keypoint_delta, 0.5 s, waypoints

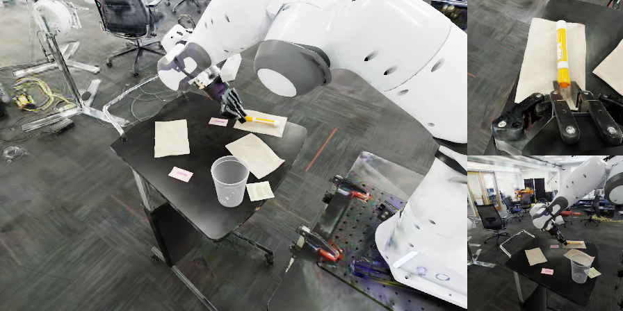R 33 601 760, 63 77 -13, -18 -2 -98, 18. Camera 624, 0 72 69, 100 0 0

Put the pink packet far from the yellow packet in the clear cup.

R498506503503501525495501481
